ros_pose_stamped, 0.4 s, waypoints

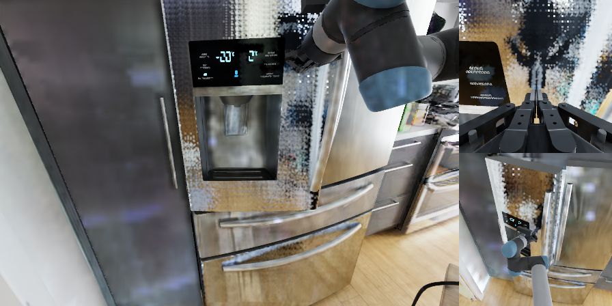R 476 154 457, 87 -25 -43, -27 -96 1, 1. Camera -29 509 507, 86 -26 -43, -31 -95 -4
pose: {position: {x: 0.4765, y: 0.1538, z: 0.4569}, orientation: {x: 0.837, y: -0.115, z: 0.530, w: 0.076}}
gripper: {position: 0.0011}

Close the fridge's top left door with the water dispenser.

pose: {position: {x: 0.4872, y: 0.1481, z: 0.4607}, orientation: {x: 0.838, y: -0.100, z: 0.533, w: 0.063}}
gripper: {position: 0.0000}
